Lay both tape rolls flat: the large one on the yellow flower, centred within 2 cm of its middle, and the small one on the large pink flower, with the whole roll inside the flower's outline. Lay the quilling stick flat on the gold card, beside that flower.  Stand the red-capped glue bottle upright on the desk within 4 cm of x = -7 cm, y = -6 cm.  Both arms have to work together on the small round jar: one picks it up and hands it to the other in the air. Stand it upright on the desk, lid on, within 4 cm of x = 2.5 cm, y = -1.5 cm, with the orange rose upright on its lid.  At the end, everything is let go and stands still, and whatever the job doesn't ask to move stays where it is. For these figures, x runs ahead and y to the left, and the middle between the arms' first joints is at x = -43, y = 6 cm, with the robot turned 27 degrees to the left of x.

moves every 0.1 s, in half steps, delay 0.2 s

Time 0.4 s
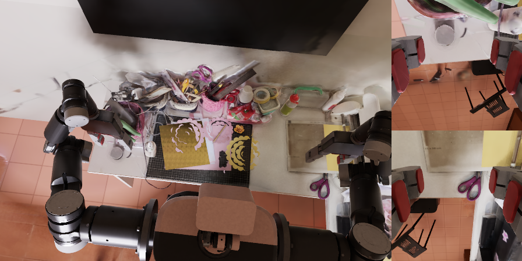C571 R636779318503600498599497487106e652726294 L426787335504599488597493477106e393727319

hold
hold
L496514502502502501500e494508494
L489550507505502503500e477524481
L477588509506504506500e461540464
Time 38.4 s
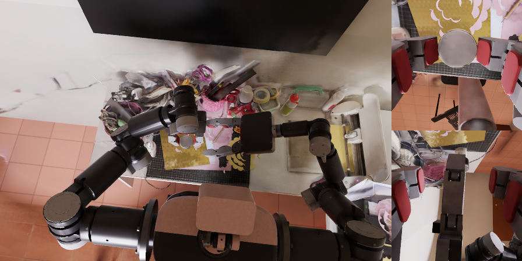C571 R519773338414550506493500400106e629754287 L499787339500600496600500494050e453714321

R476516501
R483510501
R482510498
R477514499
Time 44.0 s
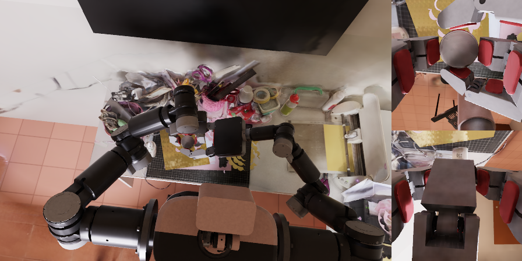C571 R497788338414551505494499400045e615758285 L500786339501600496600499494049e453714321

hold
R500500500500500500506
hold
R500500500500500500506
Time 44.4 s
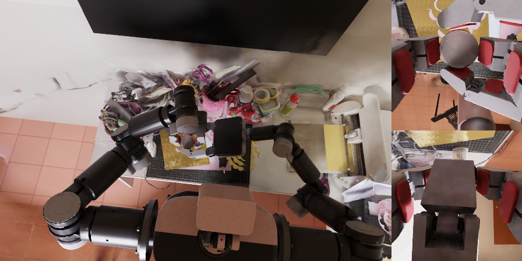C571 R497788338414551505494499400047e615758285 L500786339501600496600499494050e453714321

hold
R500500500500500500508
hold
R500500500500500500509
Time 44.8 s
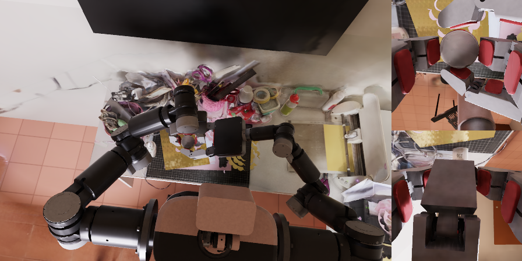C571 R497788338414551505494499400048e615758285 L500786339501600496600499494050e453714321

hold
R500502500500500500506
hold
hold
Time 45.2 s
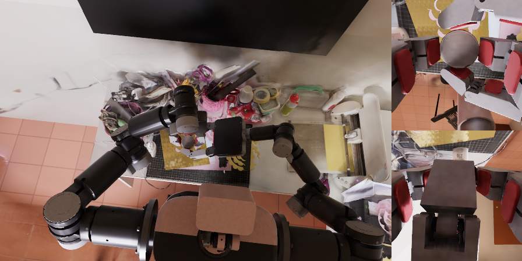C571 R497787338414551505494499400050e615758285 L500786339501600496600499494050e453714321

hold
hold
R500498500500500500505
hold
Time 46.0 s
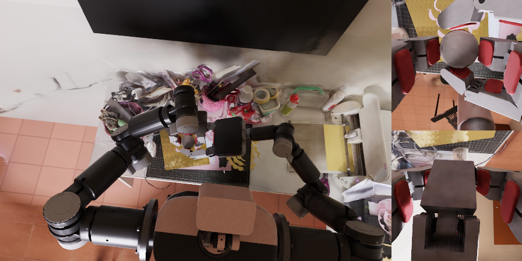C571 R497788338414551505494499400049e615758285 L500786339501600496600499494050e453714321

R500500500500500500507
hold
R500500500500500500507
hold
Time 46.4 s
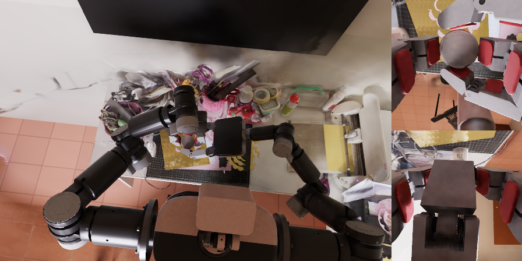C571 R497788338414551505494499400047e615758285 L500786339501600496600499494049e453714321

R500500500500500500506
hold
hold
R500500500500500500505
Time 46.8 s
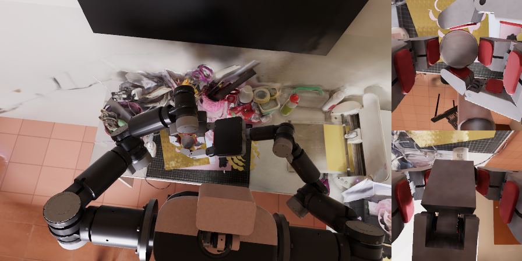C571 R497788338414551505494499400046e615758285 L500786339501600496600499494049e453714321

hold
R500500500500500500506
hold
R500500500500500500509
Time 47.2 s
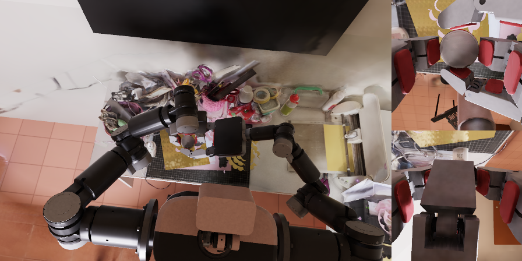C571 R497788338414551505494499400046e615758285 L500786339501600496600499494050e453714321

hold
R500500500500500500507
hold
R500500500500500500506
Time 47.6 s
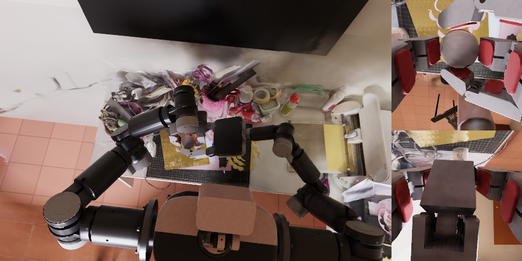C571 R497788338414551505494499400049e615758285 L500786339501600496600499494050e453714321

hold
R500502500500500500505
hold
hold
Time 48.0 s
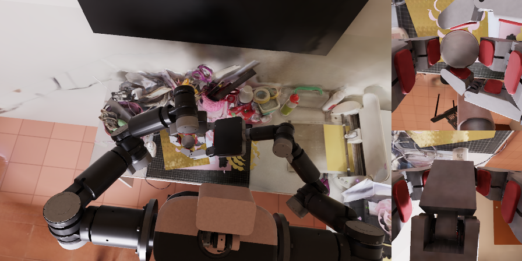C571 R497787338414551505494499400050e615758285 L500786339501600496600499494050e453714321

R500500500500500500505
hold
R500500500500500500505
hold
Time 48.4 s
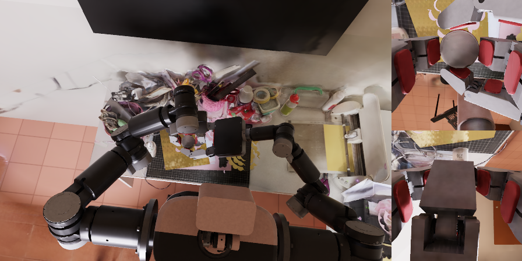C571 R497788338414550505494499400050e615758285 L500786339501600496600499494050e453714321

R501500498500500500508
R500500496
R499500494500500500507
hold
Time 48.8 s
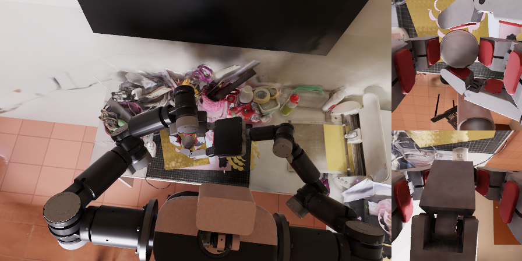C571 R497788338414551505494500400049e615758285 L500786339501600496600499494050e453714321

hold
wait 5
L500500500500500500506
L500500500500500500506
hold
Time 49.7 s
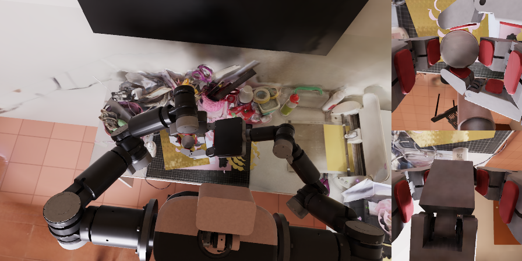C571 R497788338414551505494500400049e615758285 L500786339501600496600499494052e453714321

hold
hold
hold
hold
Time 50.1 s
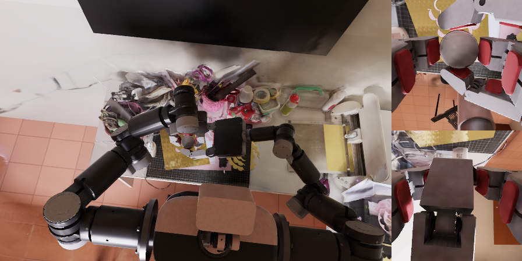C571 R497788338414550505494500400049e615758285 L500786339501600496600499494053e453714321

hold
L500500500500500500506
L500500500500500500506
hold
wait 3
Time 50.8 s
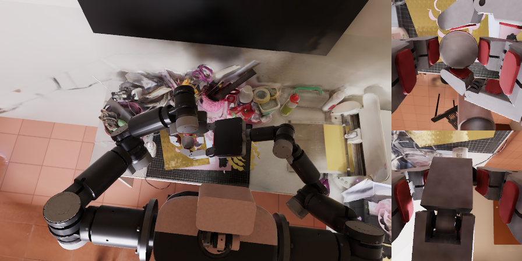C571 R497787338414550505494500400049e615758285 L500786339501600496600499494057e453714321

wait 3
L500498500500500500509
L500498500500500500509
L500498500500500500513
L500496500500500500514
L500484500500500500506
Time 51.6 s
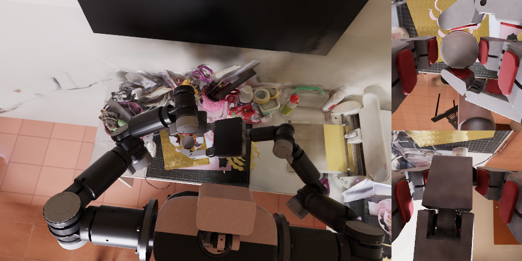C571 R497787338414550505494500400049e615758285 L500786339500600496600499494071e453713321

R500498500 L502476501
L499472502500500500511
L496472502500502500511
L499480502
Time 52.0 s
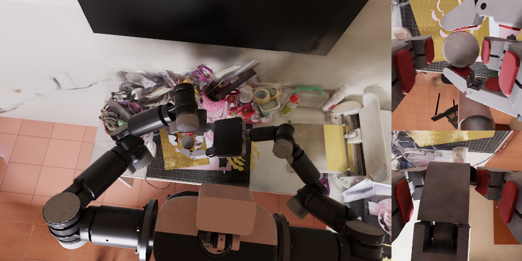C571 R497787338414550505494500400049e615758285 L499783339500600496600500495083e453711321

R504498500 L497482501500500500520
R507496500 L492480502500500500523
R506496499 L492482502500500500508
R507496500 L492484502
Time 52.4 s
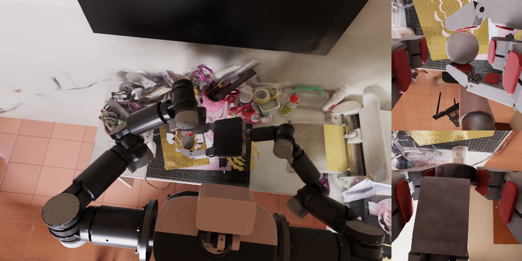C571 R497787338414550505494500400049e615758285 L498778340500600496600500494106e453708321

R510496499 L492484502
R512496500 L493486500
R512496500 L494488501
R510496499 L494488501
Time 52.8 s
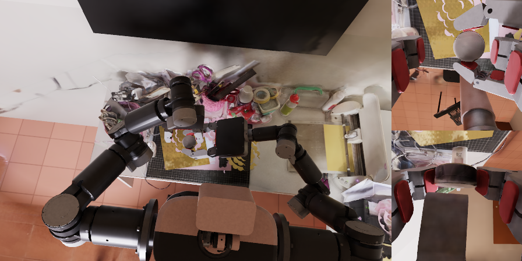C571 R499786338414550505494500400049e616758285 L496775340500600495600500493106e453706321

R510498499 L493488500
R509498501 L493490500
R509496501 L494492501
R507496500 L496494502
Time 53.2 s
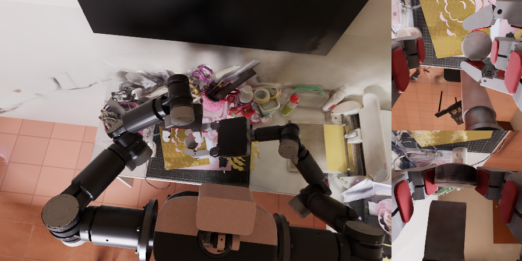C571 R501785337414550505494500400049e618758285 L495773340500600495600500493106e452705322

R507498500 L496494502
R506498499 L496494500
R504498500 L496494500
R504498500 L497494501
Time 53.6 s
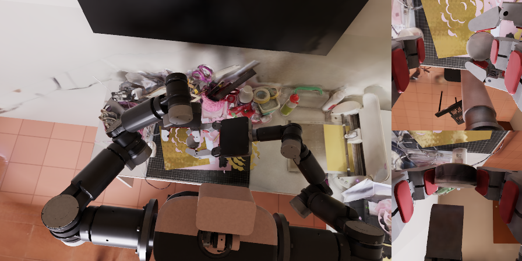C571 R502785337414550505494500400049e618758285 L494772340500600495600500494106e452704322

R504498500 L497496501
R504498500 L497496501
R504498500 L498496499
R504498500 L498494499
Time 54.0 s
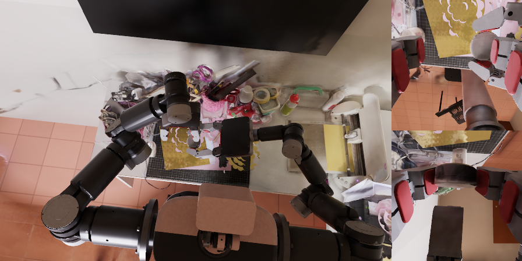C571 R503784337414550505494500400049e619758285 L493771340500600495600500494106e451704322

R504498500 L497496501
R504498500 L497496501
R504498500 L497496501
R504496498 L497496501
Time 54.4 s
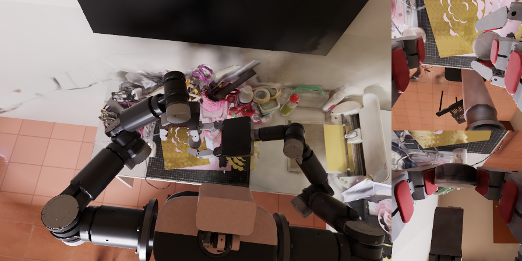C571 R504784337414550505494500400049e620758285 L493771340500600495600500494106e451703322

R504498498 L497494501
R504498500 L497494501
R503498502 L497496501
hold
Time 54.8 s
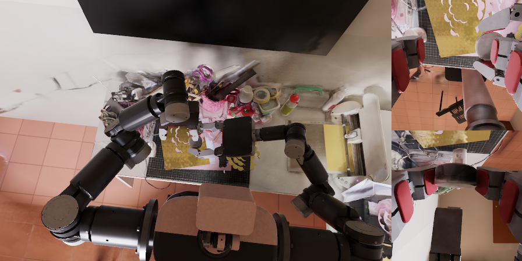C571 R505783337414550505494500400049e620758285 L492770340500600496600500494106e451703322

hold
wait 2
R506500506501502498500e506498502
R524502525500508496500e526494504
R548502547502516494500e551488506
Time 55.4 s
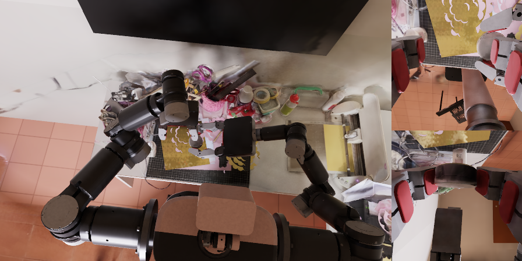C571 R506783338414550505494500400049e623757285 L492769340500600495600500494106e451703322

R569500563504524493500e575482505
R581494563504526493500e593472502
R589486558503526492500e599458501
R590478548502526494500e602448496
